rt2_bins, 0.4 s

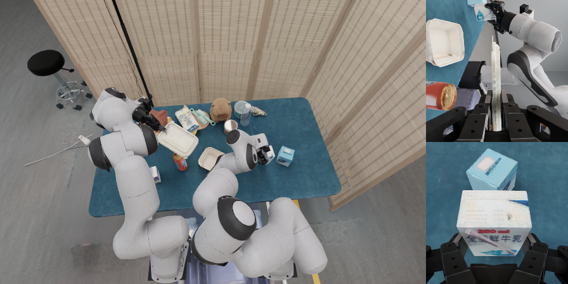R 415 -240 135, 13 -58 -81, -98 -17 -4, 59. L 503 278 269, -51 -83 -21, -11 -17 98, 8. Camera -99 38 1171, 50 -1 -87, -2 -100 0

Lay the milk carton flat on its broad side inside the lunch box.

0 128 157 142 169 131 87 198 128 128 128 128 128 128 254
